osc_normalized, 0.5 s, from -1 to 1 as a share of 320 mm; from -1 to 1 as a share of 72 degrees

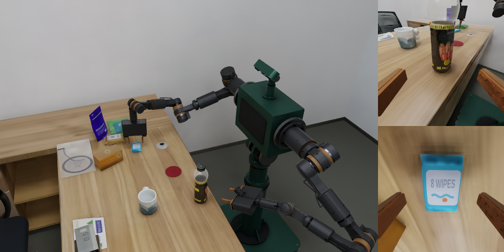R 586 -462 58, 0 -5 -100, -97 26 -1, 72. L 306 203 124, 56 -79 -25, -82 -58 1, 72. Base. Head 0 48. Camera 914 1207 1314, -31 -76 -56, -93 38 0

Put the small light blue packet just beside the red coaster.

[-0.003, -0.007, -0.067, 0.004, 0.009, -0.004, -0.87, 0.000, 0.000, 0.000, 0.000, 0.000, 0.000, -1.00, 0.000, 0.000, 0.000, 0.000, 0.000]
